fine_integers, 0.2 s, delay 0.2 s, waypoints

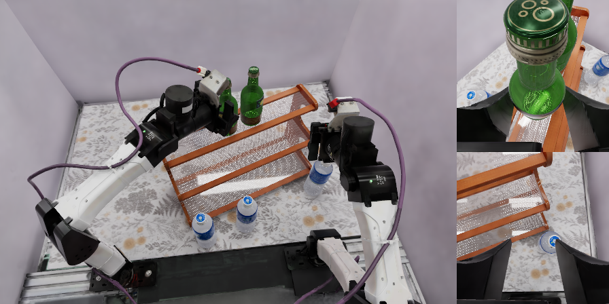R 230 -305 317, 87 -1 -50, -1 -100 0, 60. L 329 -59 373, 64 -73 -24, -75 -66 -2, 63. Camera -179 -27 953, 54 -3 -84, -9 -100 -2
23049,-30530,31697,27188,-225,15679,5990,32880,-5858,37262,19492,-9012,15311,6252

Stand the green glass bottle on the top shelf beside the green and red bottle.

22998,-30583,31762,27196,-179,15669,5984,32786,-5810,36680,19787,-8547,15299,2081
